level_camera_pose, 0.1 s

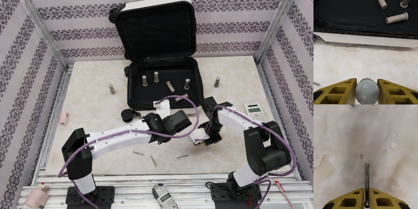R 181 937 392, -17 98 -9, -41 1 91, 3. L -1 806 432, 2 74 68, 99 -8 7, 20. Camera 977, -4 84 54, 100 4 0
R545734348483598491459501591003 L500702358502574568599492507020

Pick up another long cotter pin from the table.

R548730348482598493463500593000 L494713355487572568598501518000
